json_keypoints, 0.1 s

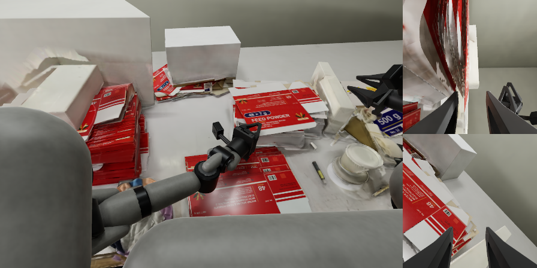R 543 -415 225, 87 47 -14, 44 -64 62, 34. L 495 -140 95, 71 -71 2, -1 1 100, 29. Base. Camera 59 61 543, 68 -4 -73, -4 -100 1
{"right": {"points": [438.2, -471.4, 241.4, 531.0, -397.8, 208.4, 554.8, -432.3, 242.0]}, "left": {"points": [409.8, -55.2, 93.1, 494.7, -139.4, 119.7, 495.1, -140.1, 70.4]}, "base": [0.0, 0.0, 0.000]}

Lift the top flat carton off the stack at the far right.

{"right": {"points": [438.3, -471.6, 241.5, 530.9, -397.8, 208.3, 554.8, -432.3, 241.8]}, "left": {"points": [409.0, -56.4, 93.4, 493.8, -141.1, 104.7, 493.8, -141.4, 84.7]}, "base": [-0.2, -0.2, -0.001]}
